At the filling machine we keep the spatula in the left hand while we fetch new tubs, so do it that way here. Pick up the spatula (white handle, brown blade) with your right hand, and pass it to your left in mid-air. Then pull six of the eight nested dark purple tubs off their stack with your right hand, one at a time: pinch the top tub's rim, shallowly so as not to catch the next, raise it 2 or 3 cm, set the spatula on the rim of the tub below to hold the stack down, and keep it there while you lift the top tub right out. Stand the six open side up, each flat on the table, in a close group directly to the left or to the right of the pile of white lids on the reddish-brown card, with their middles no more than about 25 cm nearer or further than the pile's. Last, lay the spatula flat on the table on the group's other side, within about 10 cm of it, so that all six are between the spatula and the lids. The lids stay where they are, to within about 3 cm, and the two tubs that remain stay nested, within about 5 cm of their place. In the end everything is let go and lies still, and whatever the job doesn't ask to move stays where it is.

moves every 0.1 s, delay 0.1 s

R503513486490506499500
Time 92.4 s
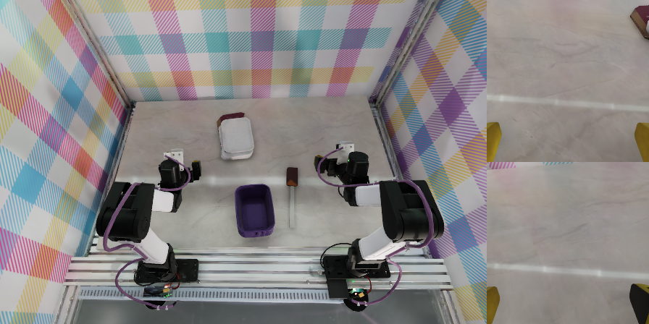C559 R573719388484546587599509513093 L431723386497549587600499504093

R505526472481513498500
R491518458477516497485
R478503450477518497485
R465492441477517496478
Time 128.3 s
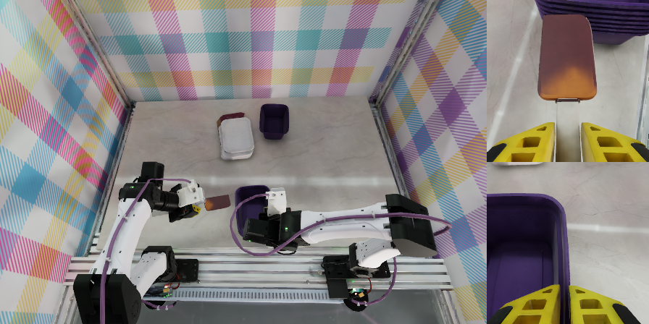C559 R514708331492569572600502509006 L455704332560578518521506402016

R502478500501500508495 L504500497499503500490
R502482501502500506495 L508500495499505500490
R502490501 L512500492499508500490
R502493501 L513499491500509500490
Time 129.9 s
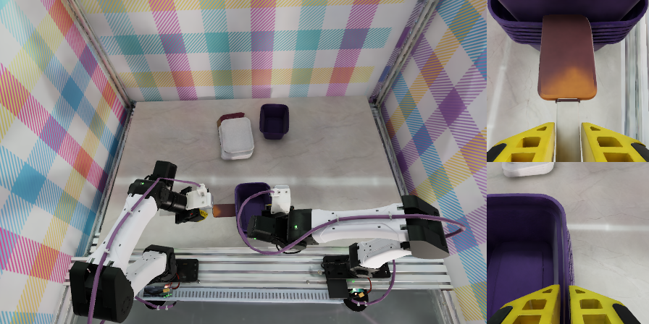C559 R514703331487568572599509509006 L461705328562578506507501400016

L498501500
L498501500
L498501500
L498501500
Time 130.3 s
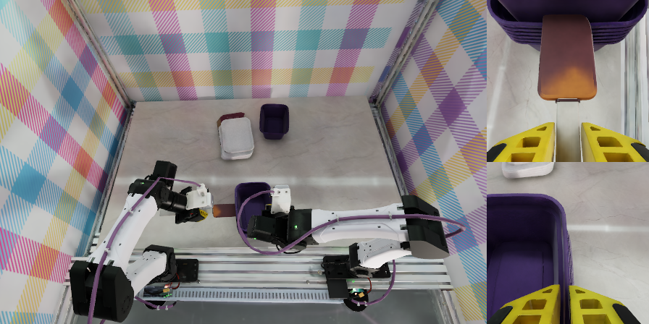C559 R514703331488568572599508509006 L461706328562578505507501400016

L498500500
L498500500
hold
hold
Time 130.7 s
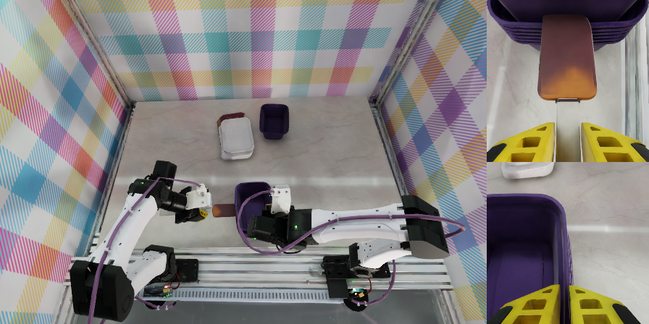C559 R514703331488568573599508509006 L461706328562578505507501400016

R505490499499500496495
R509481498498500491495
R501460500498498493495
R492445503499496495495
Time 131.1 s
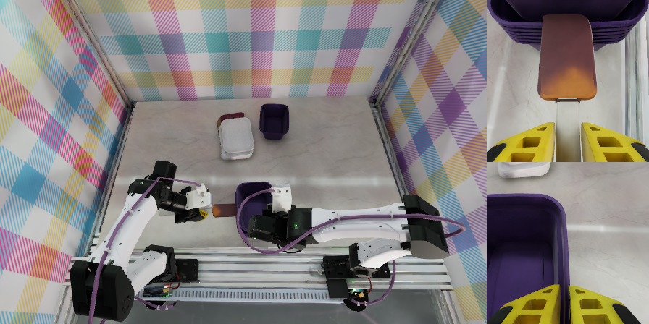C559 R515698331490569572599504509006 L461706328562578505507501400016

R494453513499494496495
R501469523498493495495
R519489542498494493495
R527494554497494496495
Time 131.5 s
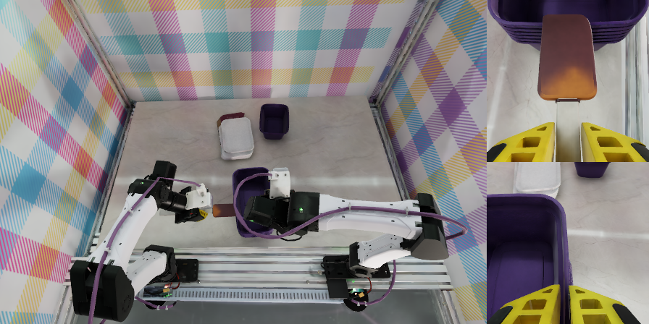C559 R517686339493568573599500510006 L461706328562578505507501400016

R532495563498495501495
R528497566499493503495
R521494570501491505495
R516488574503490507495
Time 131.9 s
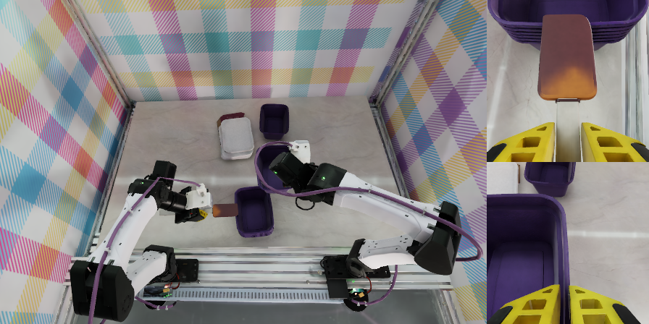C559 R536685361502570572600495502006 L461706328562578505507501400016

R515487577504490507495 L500498500502499500490
R514489580504490506495 L500495500503500500490
R512490584506490507495 L500492500506500500490
R513488586508490507495 L501489500507500498490
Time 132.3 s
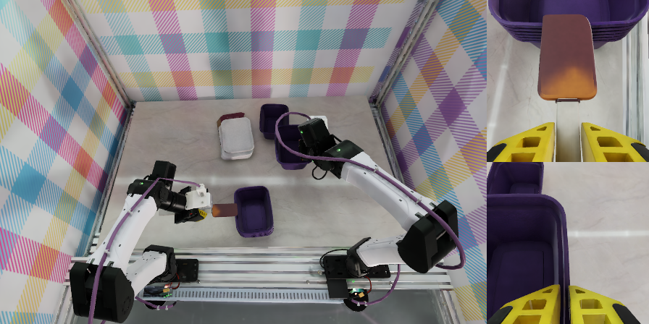C559 R551686383506571570600494498006 L460705328561579507507503400016

R515492587509490507495 L501488502508499497490
R515497589510491507495 L501487503508499496490
R516508587510491507495 L499490505506497495490
R516516585509491506495 L498491506505495495490
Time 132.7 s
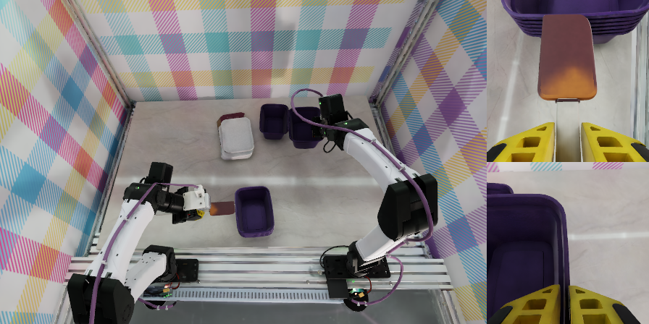C559 R564690406507572570600495496006 L457704329558580515511510401016

R516522582509492506495 L497493507504494494490
R517523582511493506495 L497494507505494494490
R510528568511493506495 L498495506504495494490
R503533556510493506495 L499497504503496494490
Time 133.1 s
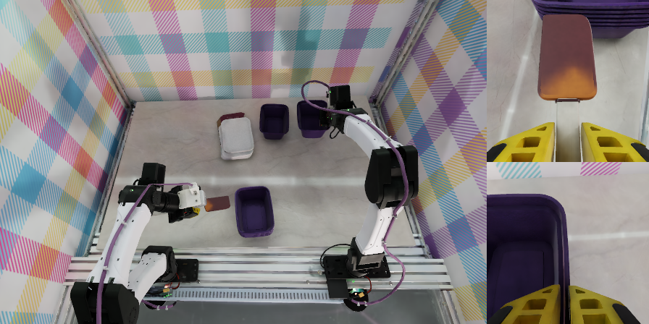C559 R575704425508573568600494494006 L453703332556580522520513403016

R491533538508493506495 L503498502502498494490
R483529528508493506495 L506498500502500494490
R481518523509493506495 L509498499502502494490
R482514518508493506495 L509498498502502493490
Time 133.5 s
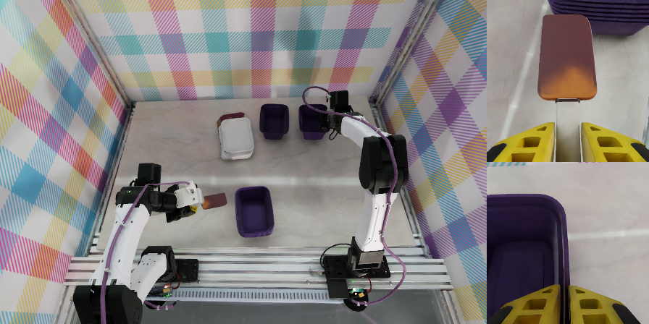C559 R577716430508573568600494494006 L452703333555580525523514404016

R483515515506493506495 L509499498502502493490
R483517512505493506495 L509499498502502493490
R483514511504493506495 L510497500502502494490
R483512511504493505495 L509495502502502494490
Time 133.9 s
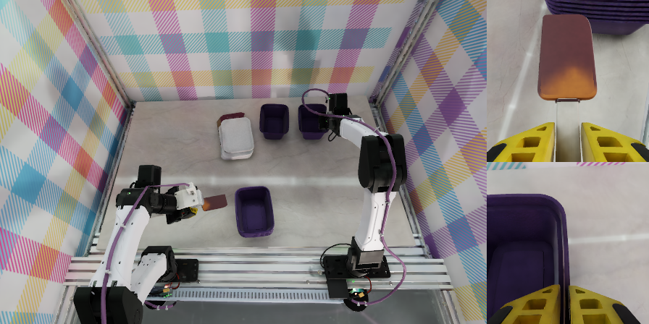C559 R577718431508571570600495494006 L452704332556579524523513404016

R483511510503493505527 L507495503502502495490
R483511510503493505527 L504496502501501497490
R483511509503493505520 L503499500
R483511509503493505500
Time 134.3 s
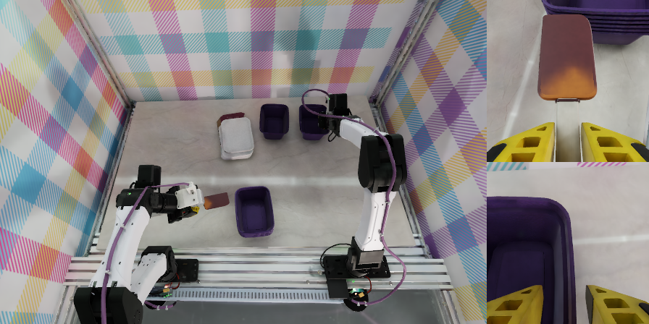C559 R577718432508571570600495494031 L454702332560576525522514404016

R484509508503494505500
R487504506503495504500
R491493500501497503500
R494486493499498502500
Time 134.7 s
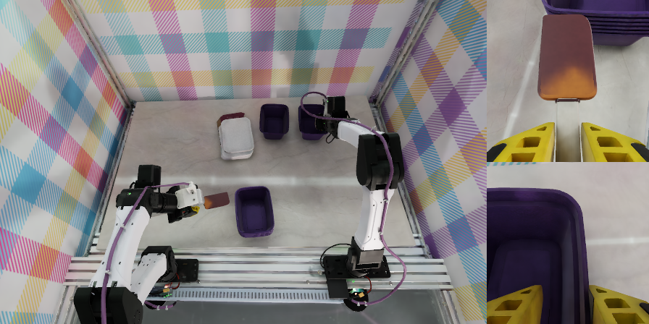C559 R574721433502570571600499498031 L454702333560576525522515404016

R497470489500500501500
R498453486502501500500
R492448472503502500500
R485447460504503500500
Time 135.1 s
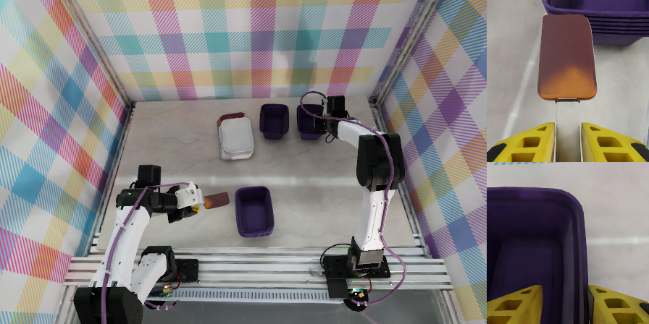C559 R572717431500570571600500500031 L454702333560576525522514404016

R475459441502503500500
R470472431500505500500
R471480424498507500500
R474480424499508499500
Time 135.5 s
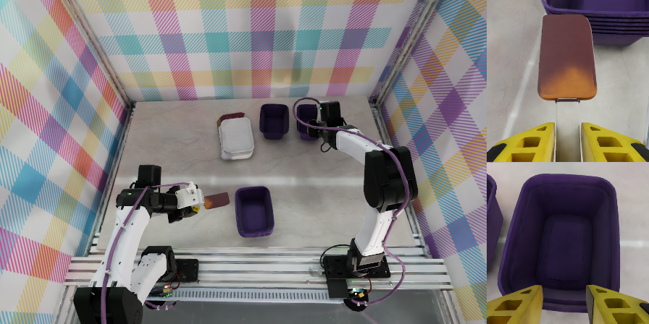C559 R558711411495571571600501506031 L454702333560576525522514404016

R477479425500510499500
R480479424500511499500
R481481424500512498500
R484484424500513498500
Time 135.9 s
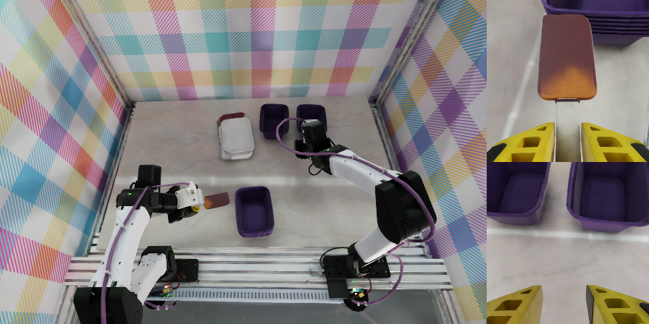C559 R543706387493571570600502508031 L454702333560576525522514404016

R486486424500513497495
R489487425500514497495
R488483428501513498500
R487479431503513499500
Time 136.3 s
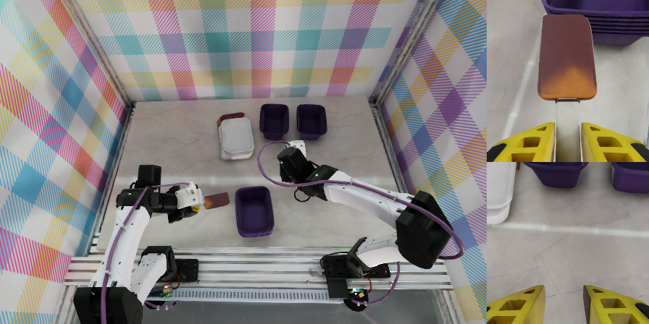C559 R527704362490572569599503511027 L454702333560576525522514404016

R486477434504511499500
R483472439505510500500
R487473452506509499500
R492481462505509497500
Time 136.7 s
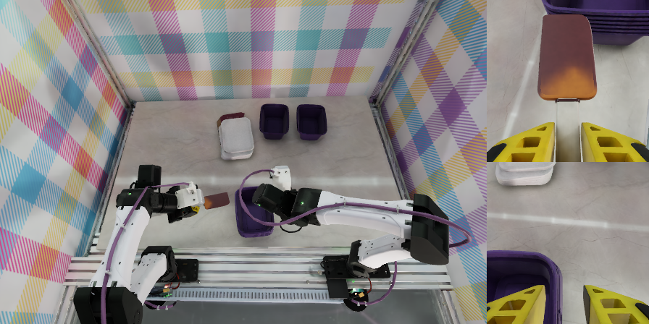C559 R512699338485572567599507515027 L454702333559576525522514404016

R506489477505509494500
R513492487506508493500
R519490499507508494500
R519487505507508495500
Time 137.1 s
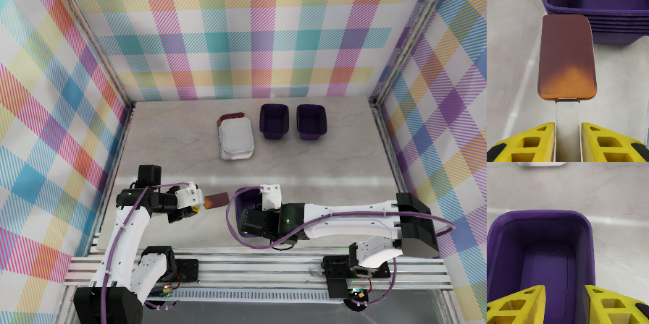C559 R509701329487574566599505514027 L454702333559576525522514404016

R518485508507507496500
R516484508507506496500
R515484508507505496500
R515484509507505496500
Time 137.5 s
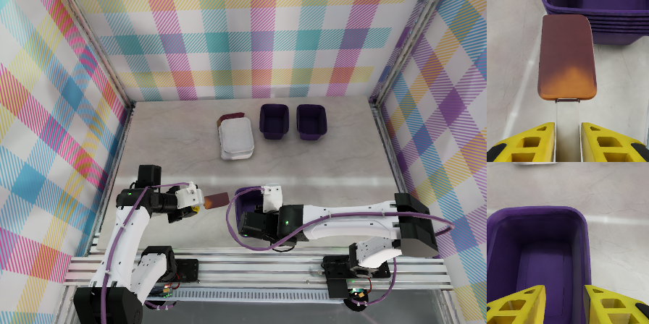C559 R510701329488573567599505512027 L454702333559576525522514404016

R514486508507504496500
R513490506505503495500
R511494504503502496500
R507496502502501498500
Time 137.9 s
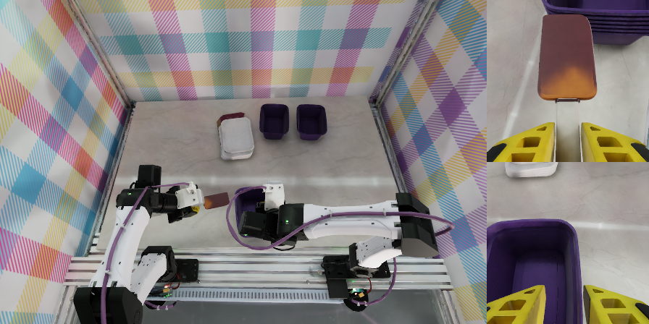C559 R512698331493570571600501509027 L454702333559576525522514404016

R504498501
R502499500
hold
hold
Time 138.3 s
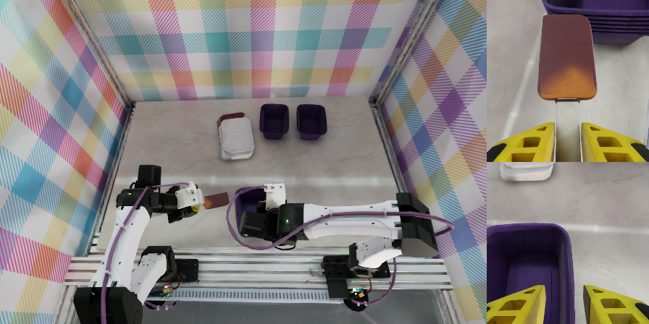C559 R513697331494569572600500508027 L454702333559576525522514404016

hold
hold
hold
R500502500
R500502500
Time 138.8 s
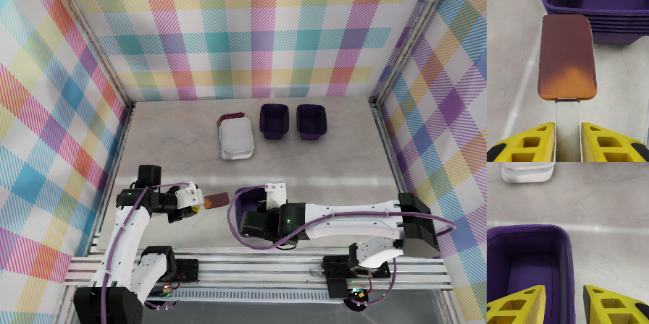C559 R513697331493569572600501508027 L454702333559576525522514404016

R497509500500500502500
R494515500500500504500 L500501499499500499490
R498526500500500503500 L501503499497500499490
R499533500500500502500 L501505499496501500490
R499531500 L501506498495501500490
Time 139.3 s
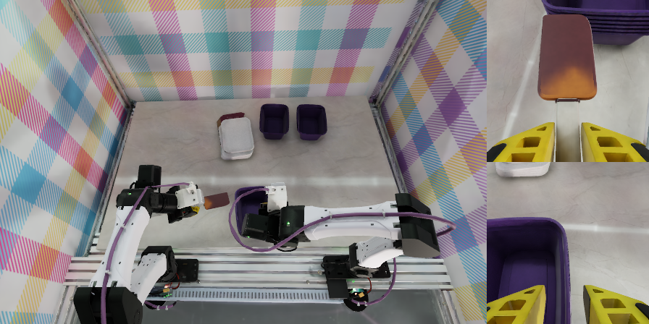C559 R515703331495569572600499509027 L454703333559577524522513403016

R497526500499500501500 L501507498495501500490
R494517501 L501505498496501499490
R493514501 L501504499497501499490
R495512500499500500495 L501503499
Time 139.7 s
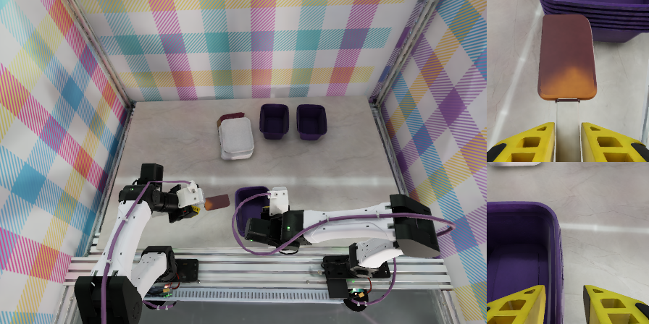C559 R515708331494569572600500509027 L454705333559578520522507403016

R496512500499500499495 L502502499499501500490
R497511500499500499494
R497511500
R497511500
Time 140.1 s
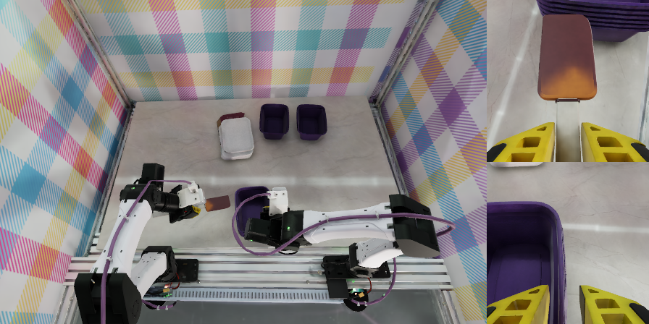C559 R515708331493569572600501509020 L454706332560578518521506402016

R497511500
R498509500
R498506500
R499502500
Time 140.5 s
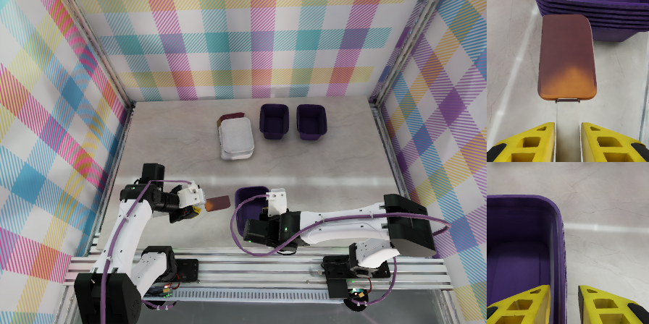C559 R515710331494569572600500509020 L454706332560578518521506403016

hold
hold
hold
hold
R500501499499500500480
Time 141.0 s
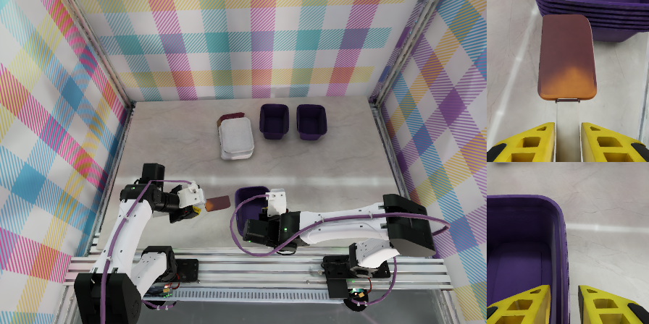C559 R514710331494569572600500509020 L454706332560578518521506403016

R500501499499500500480
R500501499499500500494
R500501499499500500495
R500501499499500500495
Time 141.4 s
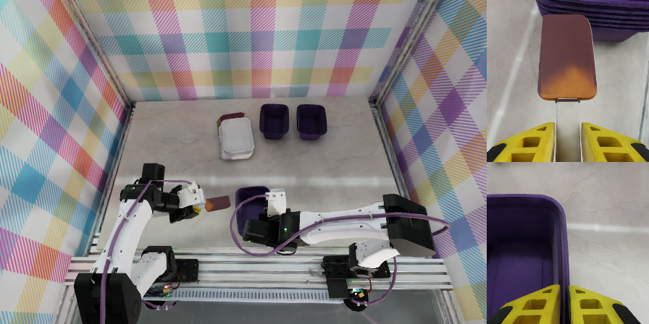C559 R514710331494569572600500509006 L454706332560578518521506403016

R500501499499500500495
R501496499500500501495
R502490499500500503495
R502484499500500506495
R502478500501500509495
R502479500501500508495 L503500497500503500490
R502483501502500505495 L507500495500506500490
R502490501 L511500492500508499490
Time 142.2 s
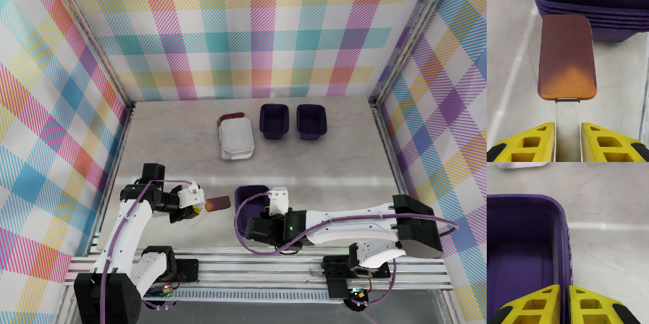C559 R514707331489569571599507509006 L455706332560578517519506402016

R502492501 L513499491500510499490
R503492501 L513499491500509499490
R503492502 L512499491500509499490
R503492502 L508500495500506500490
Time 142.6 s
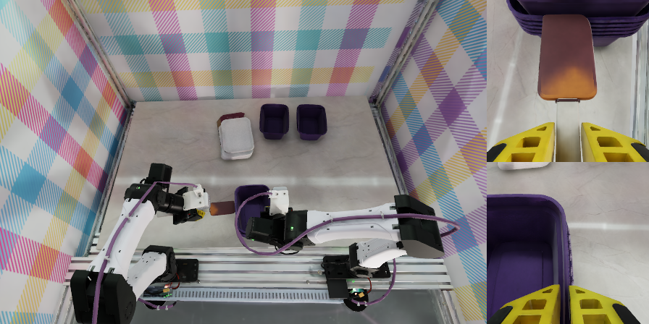C559 R514706331489569571599507509006 L459706329561578511510506401016

R503493502 L503501498499503500490
R502496501 L500502501498501500490
R502498501 L499503502497500500490
R501499501 L499503502
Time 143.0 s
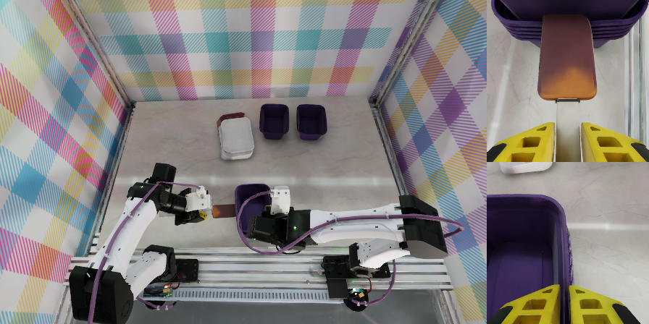C559 R514705331488569571599508509006 L460707328561579507508503400016

R501499502 L499502502498500500490
R500498502 L498501502
R500499501 L498501502
R500499501 L498501502
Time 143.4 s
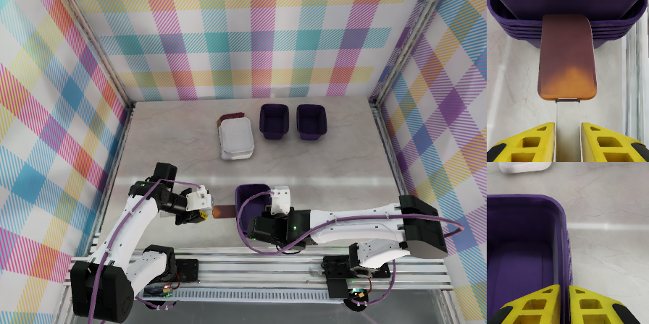C559 R515705331488569572599508509005 L461707328562578505508501400016

L498500502
L498500502
L498500502
L498500502
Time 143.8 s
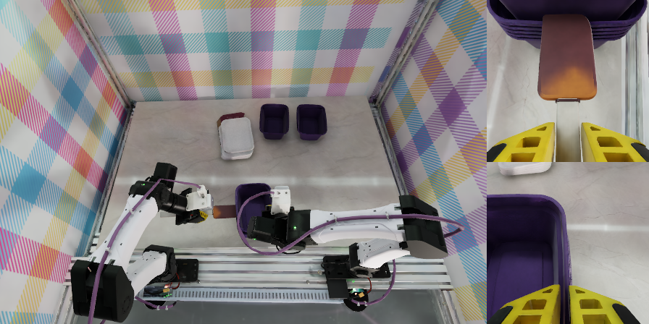C559 R515705331488568572599508509005 L461707328562578505508500400016

L498500502
L498500501
L498500501
L498500501
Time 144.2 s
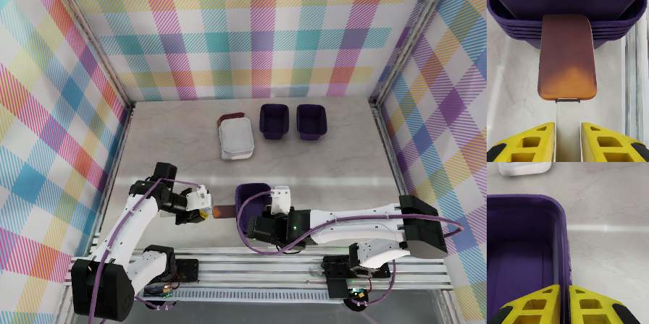C559 R515705331488568572599508509005 L461708328562578505507500400016

L498500501
L498500501
L498500501
hold
hold
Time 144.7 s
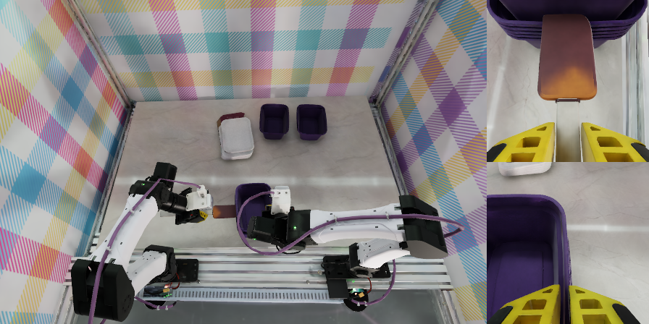C559 R515705331488568572599508509005 L460707328562578505507501400016

R504490499499500496495
R508480499499500492495
R502461500499498493495
R495446502499496495495
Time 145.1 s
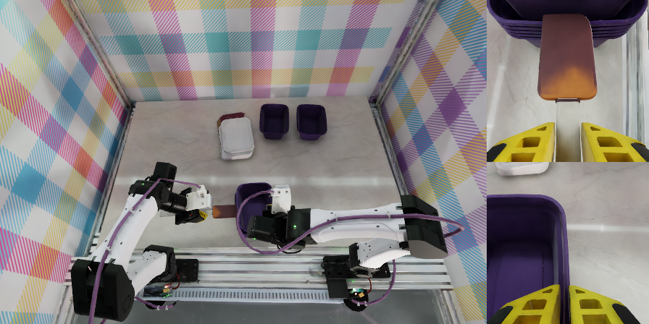C559 R515698331490569572599505509005 L460707328562578505507501400016

R500453511499494495495
R508465519499492494495
R530484535498493493495
R541491545497493496495
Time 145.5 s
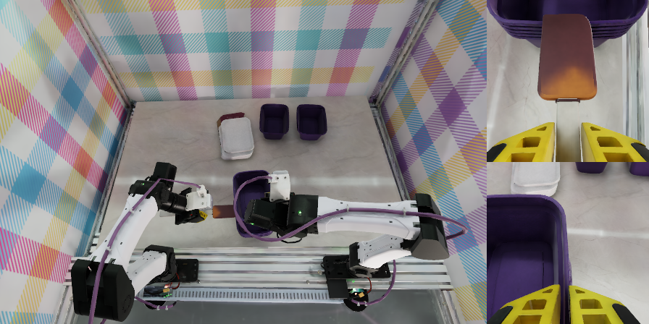C559 R517687338492568573599500511005 L460707328562579505507501400016

R548496552497493499495
R544498555498492502495
R537498557500490504495
R533496560501489505495
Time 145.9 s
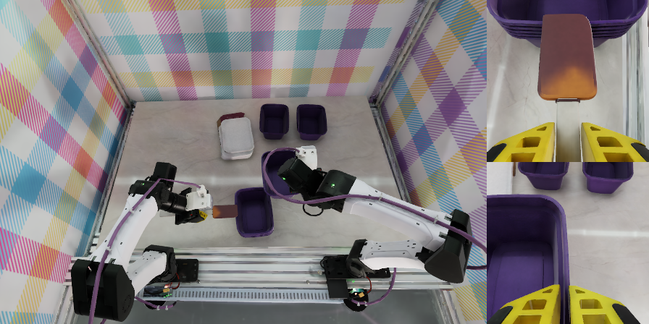C559 R541687357501570571600496502005 L460707328562579505507501400016

R531489563504488506495 L500497500502500499490
R529481567507488507495 L500495500504500499490
R529482570507487506495 L500492501506500499490
R529483574507488505495 L501489500508500498490
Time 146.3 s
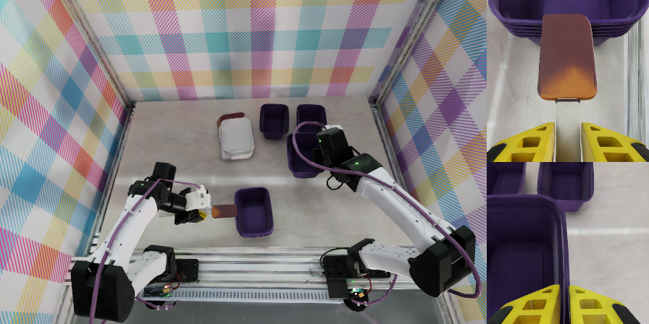C559 R562688374505572569600495498005 L459707328560579508508504400016

R530481577509488505495 L502488501508500497490
R532480578511488505495 L502487502508499496490
R534484578511489505495 L501490504506497495490
R536487578511489505495 L499492506504495494490
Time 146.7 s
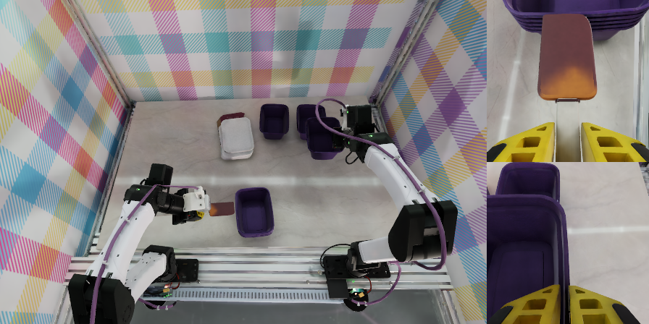C559 R581690394507574567600495496005 L457705329558580515510512401016

R537493577510490504495 L497494506503494493490
R538497577510490504495 L497495506503494493490
R539498578512491503495 L499496504503495493490
R540499579513491503495 L501497503503497493490
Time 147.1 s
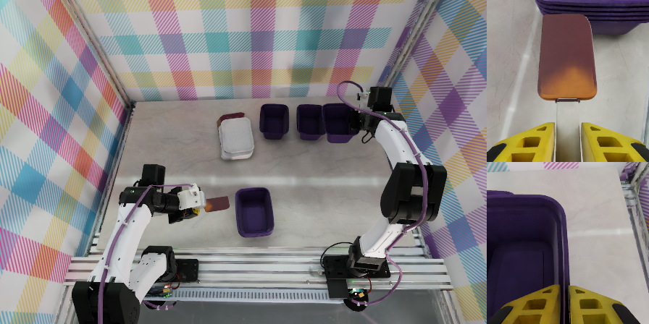C559 R598695414507574567600496495005 L453705332555580523520514403016

R532512567512492503495 L504498501502499493490
R523524555511492503495 L507498500502501493490
R507531537509492503495 L510498498502503493490
R497530529509491503495 L511498498502503493490
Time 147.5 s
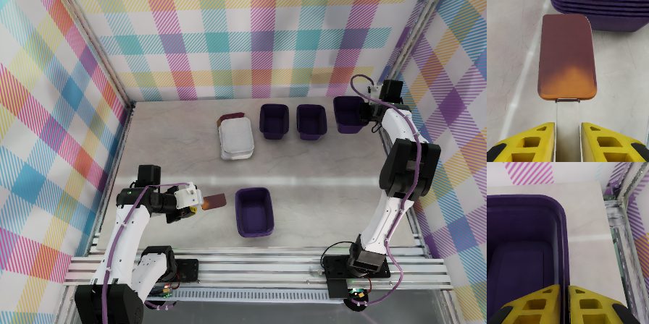C559 R611706427507574567600496494005 L451705333555580525524514404016

R491526523510492503495 L511498498502503493490
R490529517509492504495 L511498498502503493490
R489529514507493504495 L510496499502503493490
R489525514506493504495 L509494501502502494490
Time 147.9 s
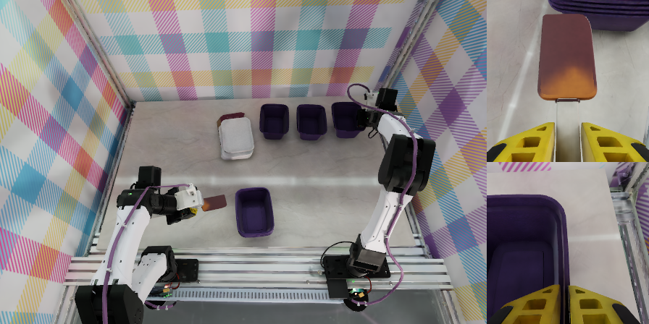C559 R611716429506573568600496495005 L452705332556579525523513404016

R489515514507493504495 L508494501502502495490
R488512513506493504495 L506496501501502497490
R488512511505493504495 L503498500
R488511510504493504495
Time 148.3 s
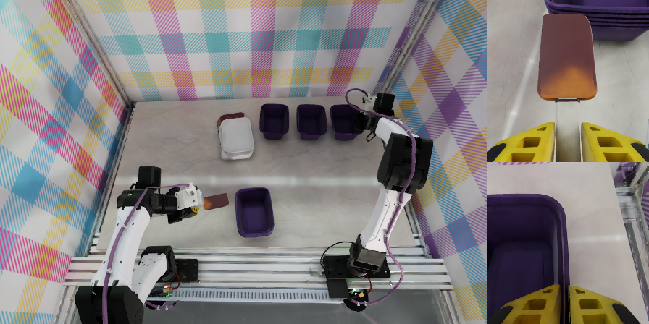C559 R611718430506572570600496495005 L453704333559576525523515404016

R489511509504494504527
R489511509504494505527
R489511508504494505520
R489509509504494504500
